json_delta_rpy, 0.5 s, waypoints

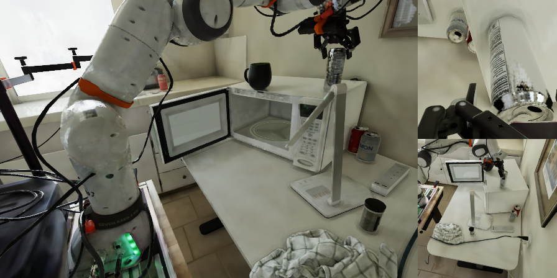R 841 62 429, 41 3 -91, -6 100 0, 89. Camera 57 -472 518, 36 83 -42, 90 -43 -9

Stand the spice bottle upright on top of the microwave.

{"arm": {"position": {"x": -34.2, "y": -10.7, "z": 58.4}, "rotation": {"roll": 0.0, "pitch": 0.1, "yaw": 0.2}}}
